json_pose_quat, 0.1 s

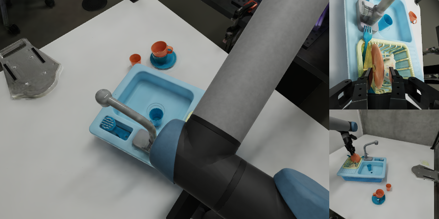R 668 170 148, -41 -59 -70, -78 -17 61, 31. Camera 795 203 685, -29 -34 -89, -74 67 -2
{"arm": {"position": [0.668, 0.170, 0.148], "rotation": [0.389, 0.765, -0.513, -0.010], "gripper": 0.031}}

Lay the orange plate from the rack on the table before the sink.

{"arm": {"position": [0.668, 0.165, 0.151], "rotation": [0.387, 0.766, -0.513, -0.004], "gripper": 0.030}}
